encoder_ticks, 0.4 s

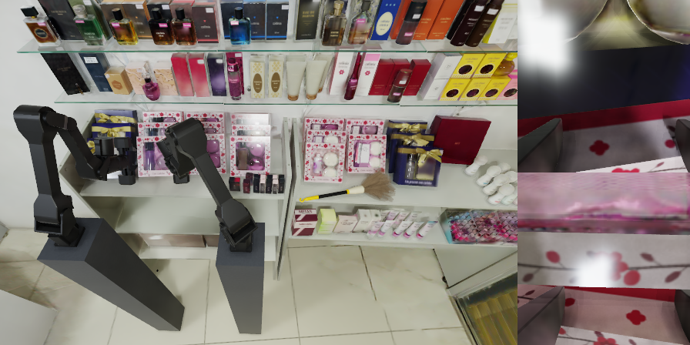R joints 42 132 55 37 19 114, 398 26 84, 76 25 -60, -61 -5 -79, 59. L joints -5 123 27 59 4 -95, 388 210 83, 78 -14 -61, 62 3 79, 60. Camera -341 -323 906, 63 2 -78, 3 -100 0
2529,3546,2669,2474,2265,3340,59,1987,3450,2361,2714,2093,966,60

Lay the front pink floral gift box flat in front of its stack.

2540,3509,2636,2480,2252,3346,60,1989,3399,2327,2698,2117,968,61
